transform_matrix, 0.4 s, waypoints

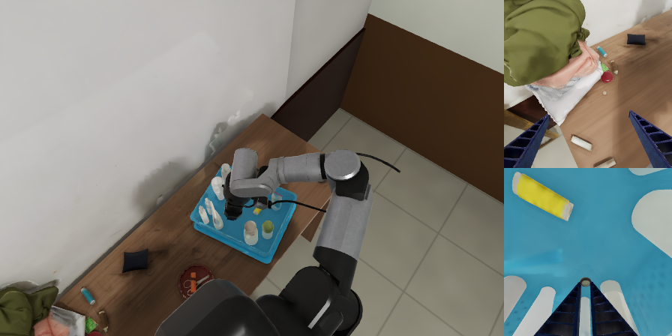R 386 -287 41, 11 8 -99, -64 77 -1, 14. L 245 402 204, 73 -35 -59, -43 -90 0, 103. Camera 25 -61 1063, 37 -34 -87, -70 -71 -2
right matrix: -0.762 -0.639 0.110 0.386 -0.634 0.769 0.081 -0.287 -0.137 -0.008 -0.991 0.041; gripper: 0.014
left matrix: 0.532 -0.426 0.732 0.245 -0.249 -0.905 -0.346 0.402 0.809 0.002 -0.587 0.204; gripper: 0.103

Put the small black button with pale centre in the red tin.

right matrix: -0.762 -0.638 0.109 0.375 -0.632 0.770 0.087 -0.273 -0.140 -0.002 -0.990 0.191; gripper: 0.007
